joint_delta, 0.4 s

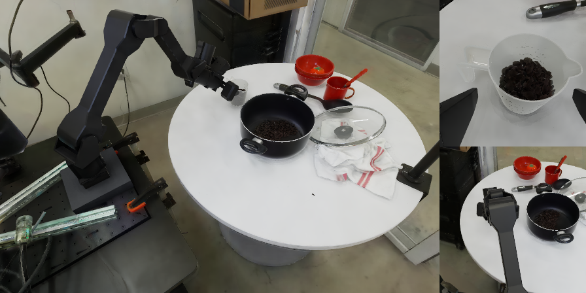R joints 22 143 79 22 16 12, 547 167 88, 77 2 -63, 4 -100 2, 86. Camera 67 -490 652, 36 56 -74, 82 -57 -4

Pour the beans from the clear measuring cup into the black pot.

R504558510600524493500
